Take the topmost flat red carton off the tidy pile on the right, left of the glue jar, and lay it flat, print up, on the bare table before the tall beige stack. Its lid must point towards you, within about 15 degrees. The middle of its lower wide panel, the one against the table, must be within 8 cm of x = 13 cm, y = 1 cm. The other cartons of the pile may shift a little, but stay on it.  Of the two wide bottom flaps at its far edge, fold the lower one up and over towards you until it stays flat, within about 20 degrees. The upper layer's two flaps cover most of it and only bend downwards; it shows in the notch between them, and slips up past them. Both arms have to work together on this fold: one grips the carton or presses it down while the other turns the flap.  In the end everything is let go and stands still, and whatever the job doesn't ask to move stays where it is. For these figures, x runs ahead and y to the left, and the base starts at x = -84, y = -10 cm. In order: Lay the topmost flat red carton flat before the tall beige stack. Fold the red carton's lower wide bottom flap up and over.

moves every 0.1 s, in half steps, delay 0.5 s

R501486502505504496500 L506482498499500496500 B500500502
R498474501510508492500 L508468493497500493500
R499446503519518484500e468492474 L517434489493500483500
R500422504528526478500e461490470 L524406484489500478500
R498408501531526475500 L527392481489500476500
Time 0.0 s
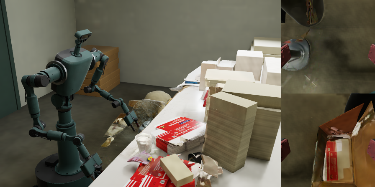C520 R443782627551584479462500408086e335714663 L496793825548586482464501407086e396712869 E500534

R500406504534528472500 L528390483490500474500
R502404506534530472500 L530388482490500474500
R500406506535530474500 L530390482489502476500
R501404508534530472500 L530388482488502475500
R501404508534530472500 L530388482490500474500
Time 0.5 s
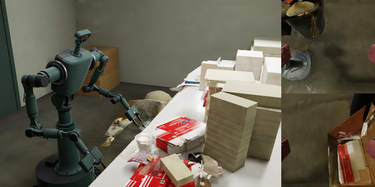C520 R444768628560578485449523417086e330713661 L502775823560577478465501407086e392711869 E500534

R503404507536530471500 L531388481490500474500
R502404506534528472500 L531388481490500474500
R501404508535528474500 L531386481488500475500
R501406508535530474500 L531386481488500475500
R503410507532528472500 L530390482490500474500
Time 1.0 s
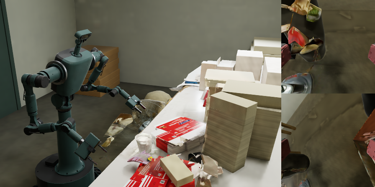C520 R445741630576564489441562448086e327713670 L511743818577557471464501407086e388711868 E500535

R502412506533528474500 L530394482490500474500
R500438504523520482500 L520424486493502483500
R499462503511510489500 L512454491496502489500
R497484499505504496500 L504480494
L500496496
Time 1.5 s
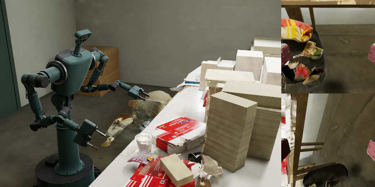C520 R446715632588546485452587489086e331713686 L520712814588534467465501406086e391712864 E500535

hold
hold
hold
hold
R503498503e502500499
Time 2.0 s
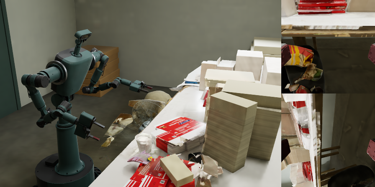C520 R446703633590537479464593508086e338712695 L524697812592520466465501406086e395714861 E500535

R516492513502498499500e509502495
R529482525506496498500e513504484
R540474536507494497500e521506477
R551470549507492497500e527506470
R557464557507492497500e531506464
R555460564507492497500e536506460
R556460573506492500500e541504456
R552462574504494500500e546502452
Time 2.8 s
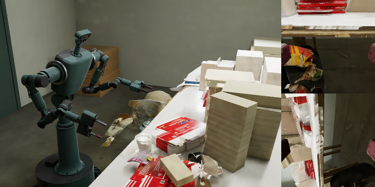C520 R451700637591537482465593511086e340713693 L524697812592520466465501406086e396714861 E500535

R549460577504494500500e548498451
R542466574e550496451
R535470572502500499500e546492452
R529476568e544490453
R523480560497502499500e545488455
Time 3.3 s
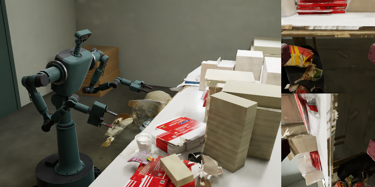C520 R466690654593536492465592516086e350714682 L524697812592520465465501406086e396714860 E500535

R518484553497506497500e544486457
R514488546499506496500e539484461
R510492541497506497500e536484467
R508494531496506495500e532484471
R506496526498504494500e524486474
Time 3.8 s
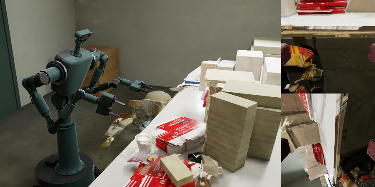C520 R476682674593537494465592519086e362712670 L524697812592520465465501406086e396714860 E500535

R503498518498504494500e520488479
R501498513499504496500e514492486
R500500506e510494492
Re503498497
hold
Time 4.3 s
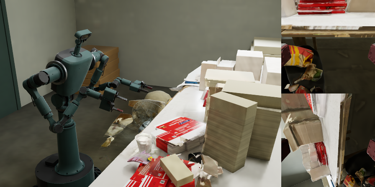C520 R479679686594533488469593520086e372708661 L524697812592520465465501406086e396714860 E500535

hold
hold
hold
L501500502e501500502
L503496503503502497500e506500510
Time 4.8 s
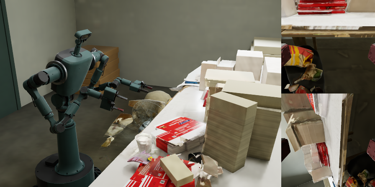C520 R479679688594531486472594520086e375707658 L524697812592520465465501406086e396714861 E500535

L508490503506504493500e511500524
L511486506510504487500e518498536
L516480507513506484500e523496547
L517476506516510481500e531494557
L517470506518512476500e535488568
L518464502521516472500e542482576
L517462500523518472500e550476579
L516458498525520471500e556468583
L512454493529524469500e561460586
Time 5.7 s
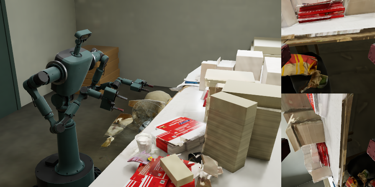C520 R479679688594531486472594520086e375707658 L527693813592514463461513409086e400713870 E500535

L508454488530528467500e566448588
L505454485532530466500e570436587
L500458483536532467500e573426583
L495460481539534468500e577414577
L489462478540538470500e577404571
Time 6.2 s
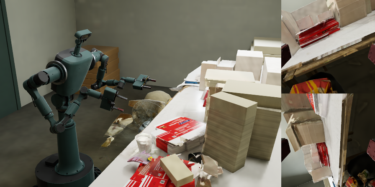C520 R479679688594531486472594520086e375707658 L531684813587501451455539420086e411708888 E500535

L486468480542538471500e578392562
L483472483543538477500e574384553
L480478486547540477500e571376539
L477482490551538476500e567370528
L477484496550536480500e560364515
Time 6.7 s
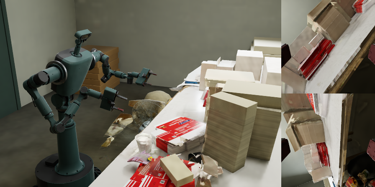C520 R479679688594531486472594520086e375707658 L531671807565497424454578457086e432687912 E500535

L477486502553536482500e555360502
L478486509554534483500e548360490
L476484511554530485500e539362478
L478488515556526489500e535368467
L483480522555524487500e526368458
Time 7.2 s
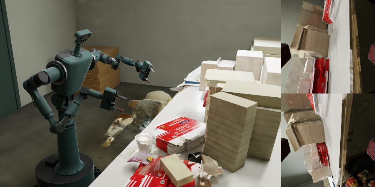C520 R479679688594531486472594520086e375707658 L525665804535523409467594511086e450655923 E500535

L485470523553520486500e515376451
L485472523551516489500e511386444
L485468523550514489500e506396438
L486466520548512490500e501406437
L486464518546510491500e496414435
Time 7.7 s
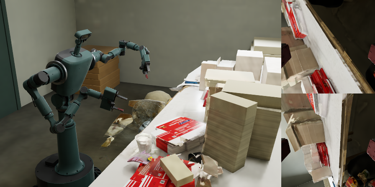C520 R479679688594531486472594520086e375707658 L519661807516564425490577563086e461619918 E500535

L485464517541508490500e491424437
L486466514537506490500e488434440
L487468511533504491500e487446445
L488470507529502493500e489456450
L489474504523502493500e488464458
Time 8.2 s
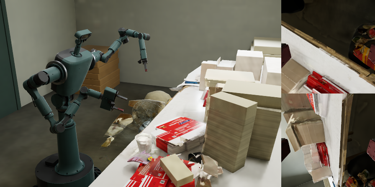C520 R479679688594531486472594520086e375707658 L516654813515588456506544590086e463592905 E500535

L491480504519502493500e490472468
L494484502513500495500e493482477
L496490501506500498500e495490487
Le499496496
hold
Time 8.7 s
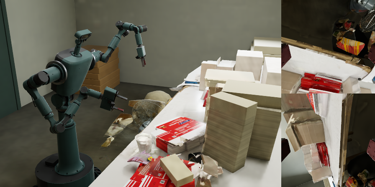C520 R479679688594531486472594520086e375707658 L512644816522597489513509599086e460575889 E500535

hold
hold
hold
B505501498
B510502495
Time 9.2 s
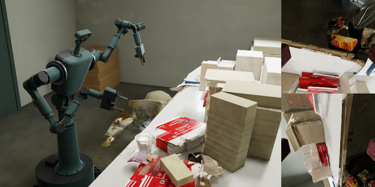C520 R479679688594531486472594520086e375707658 L511641817525597496513501599086e459571885 E500535

B514504493
B517505492
B518505492
B518505491
B518505491
B518505491
B518505491
B518505491
B518505491
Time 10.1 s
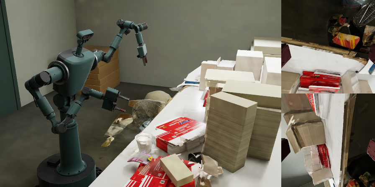C520 R483679685594531485472594521086e378707657 L516641814525597496514501599086e465571883 E500535

B518505491
B518505491
B518506491
B518506491
B518506491
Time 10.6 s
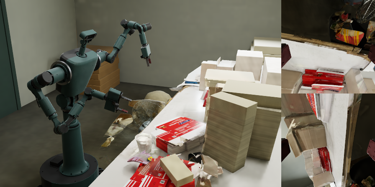C520 R487679681593531483473594521086e382707655 L523641809525597495517501599086e473571879 E500535

B518505491
B518505491
B518505491
B518505491
B517505491
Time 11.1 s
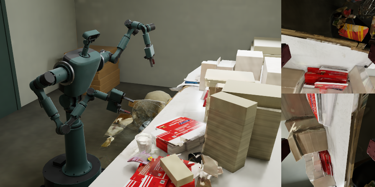C520 R491679677593531481473594522086e385707653 L530641805525597495519501598086e482571875 E500535

B517505491
B517505491
B518505491
B518505491
B518506491
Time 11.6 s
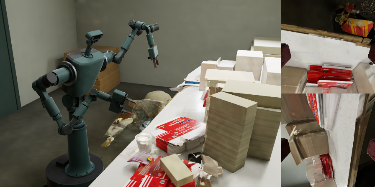C520 R495679673593531478474594522086e389707651 L537641799525597494521501598086e490571871 E500535

B518506490
B518506490
B518505491
B518505491
B518505491
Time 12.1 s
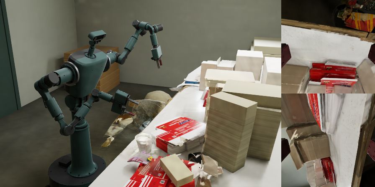C520 R499679669592531476474594523086e392707650 L544641794525597494523501597086e499571867 E500535

B518505491
B518505491
B518505491
B518505491
B517506491
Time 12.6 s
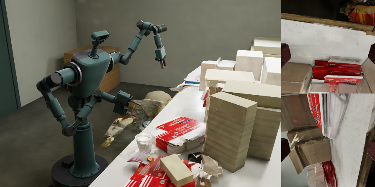C520 R502679664591531474475594524086e395707648 L550641789524597493526501597086e507571862 E500535

B517506491
B517506491
B518505491
B518505491
B518505491
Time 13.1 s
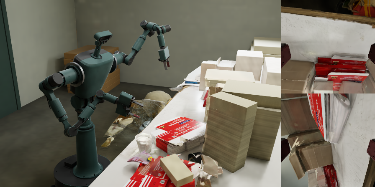C520 R506679660591531472475594524086e399707646 L557641783524597492528501596086e515571858 E500535

B518505491
B518505491
B518505491
B518505491
B518506491
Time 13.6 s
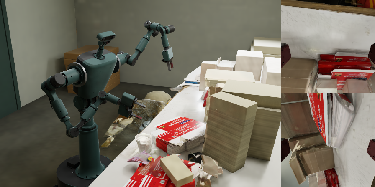C520 R509679656590531470476594525086e401707644 L563641778524597492530501595086e523571854 E500535

B518506491
B518506491
B517505491
B517505491
B517505490
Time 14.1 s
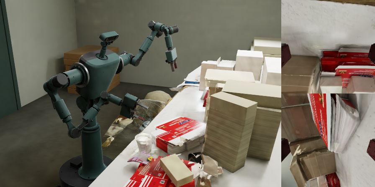C520 R513679651589531468476594525086e405707642 L570641771524597491532501595086e531571848 E500535

B518505490
B513504493
B508503496
hold
hold
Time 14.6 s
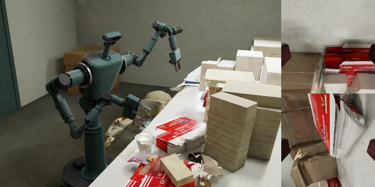C520 R516679646589531466477594526086e408707640 L576641766524597491534501594086e539571843 E500535

hold
hold
R512500496500500500460
R523500494500500500460
R543502488501500502460
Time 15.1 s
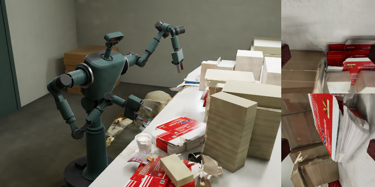C520 R518679643588531465477594526086e410706638 L579641762524597490536501593086e544571840 E500535

R562502481505500504466
R573500479505500504480
R575500482504500502494e550482519
R574500481504500502500e547482526
R574500483505500504500
R555508481
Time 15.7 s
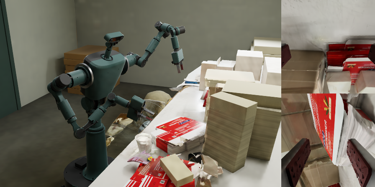C520 R525680641588533464476593527033e415705638 L579641762524597490536501593086e544571840 E500535

R540514484501500502500
R520518491e506506530
R507518495e494516538
R494516509
R485508517
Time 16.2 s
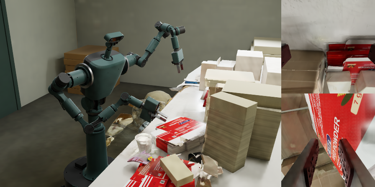C520 R545680636587537466473591530021e427699640 L579641762524597490536501593086e544571840 E500535

R480506521
R480506524e486516536
R480502524e487514541
R480500524
R474492518
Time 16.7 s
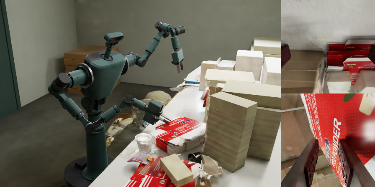C520 R548684635586537466473591531020e427700645 L579641762524597490536501593086e544571840 E500535

R467484513499500498500
R451492507497500495500
R437504504494500495500
R435512504494500495500
R436512503495500496500
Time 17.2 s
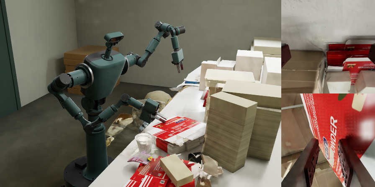C520 R542684641586537466473591531020e423703651 L579641762524597490536501593086e544571840 E500535

R455508502496500498500
R472504502
R486502500
hold
hold
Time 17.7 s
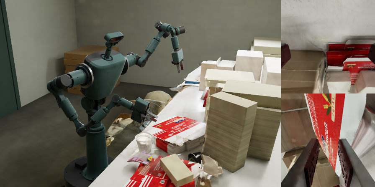C520 R529684643588533465476593527020e413708652 L579641762524597490536501593086e544571840 E500535

hold
R503506501
R504512499
R505520497499498498500
R508528494
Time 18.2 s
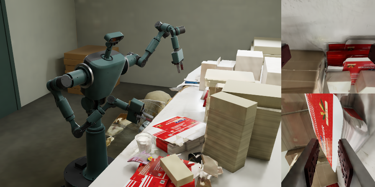C520 R522685643588531464478594526020e405711652 L579641762524597490536501593086e544571840 E500535

R516518491
R520506491
R517494493496500498500
R514486495493500493500
R513480494486500487500
R513480494481500484500
R514484493480500482495
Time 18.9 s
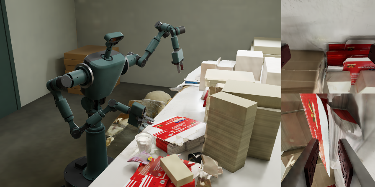C520 R525690642589530465478594525020e403711651 L579641762524597490536501593086e544571840 E500535

R517488493480500485495
R509494496490500492490
R502498499499500498491
R500500500500500500491
R500498500500500500494
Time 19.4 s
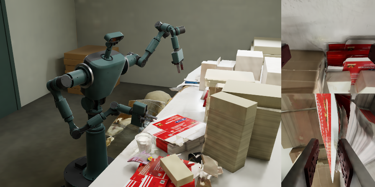C520 R529685640591518462487598516020e404711648 L579641762524597490536501593086e544571840 E500535

hold
hold
hold
hold
hold
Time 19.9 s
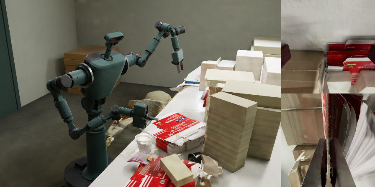C520 R531684639592509461493600507002e402711647 L579641762524597490536501593086e544571840 E500535

hold
R498486501
R498474501
R499446503
R499422506
R503404515498496497498
R506398523497494495498
R513394533495492496498
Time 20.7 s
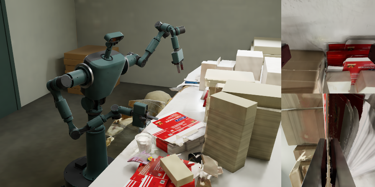C520 R531682639592509461493599508002e404710647 L579641762524597490536501593086e544571840 E500535

R517394542494490495498
R513422533495492493498
R509448520497496495498
R504476509e514494524
R501494502e500502522
